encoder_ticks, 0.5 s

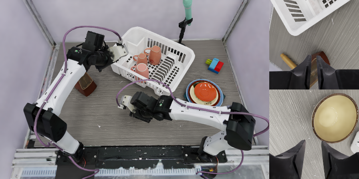R joints 64 85 61 -36 9 -13, 179 -18 105, 36 38 -85, 91 -32 24, 32. L joints -23 92 95 -53 6 46, 380 152 242, 54 -34 -77, -82 -40 -40, 12. Camera -166 8 944, 50 2 -87, -1 -100 -2
2774,3013,2741,1641,2155,1903,32,1790,3096,3126,1445,2113,2576,12

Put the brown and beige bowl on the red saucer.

2767,3101,2749,1721,2149,1896,32,1789,3096,3126,1446,2109,2576,12
